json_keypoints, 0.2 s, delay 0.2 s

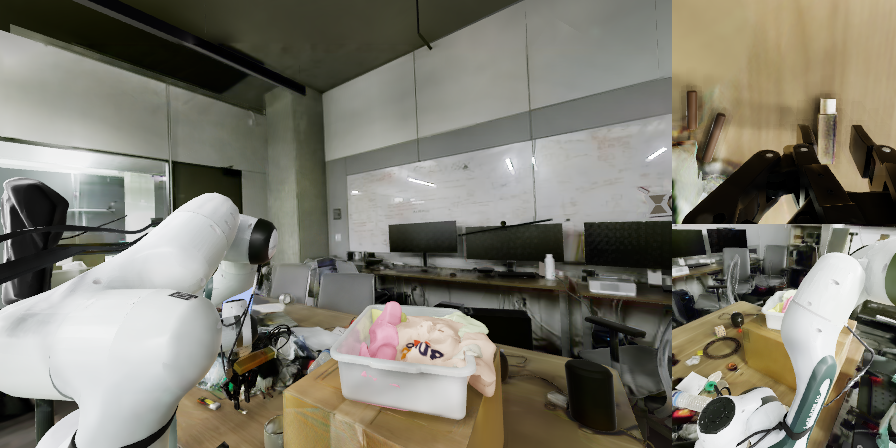R 464 435 28, 0 -2 -100, -100 3 0, 30. Camera -99 -391 602, 81 58 1, 58 -81 -5
{"arm": {"points": [463.7, 437.9, 147.6, 489.0, 434.2, 27.7, 439.0, 435.8, 27.5]}}

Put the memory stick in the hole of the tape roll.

{"arm": {"points": [463.5, 436.7, 136.1, 489.0, 435.5, 16.2, 438.8, 437.0, 16.0]}}
